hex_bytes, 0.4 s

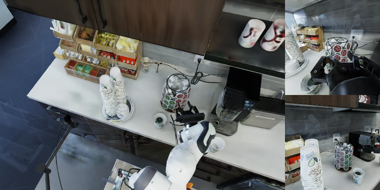R 259 1085 603, -16 13 98, 99 3 16, 64. Camera 1337, 0 85 52, 100 0 0

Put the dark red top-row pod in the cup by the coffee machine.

82B7DB8697FF7C87DD426
